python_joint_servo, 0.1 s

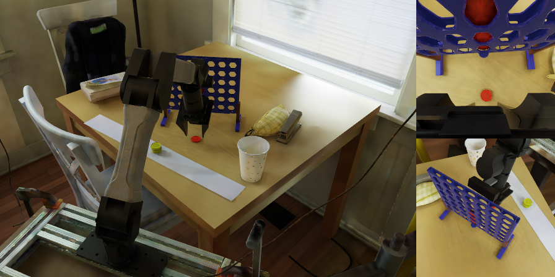R joints 4 131 102 -37 -3 -6, 491 36 38, 39 7 -92, 19 -98 0, 53. Camera -405 -364 726, 75 30 -59, 37 -93 0
arm.servo_j([0.067, 2.285, 1.772, -0.651, -0.045, -0.111])
arm.gripper.move(0.053)

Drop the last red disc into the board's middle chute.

arm.servo_j([0.066, 2.288, 1.775, -0.642, -0.045, -0.108])
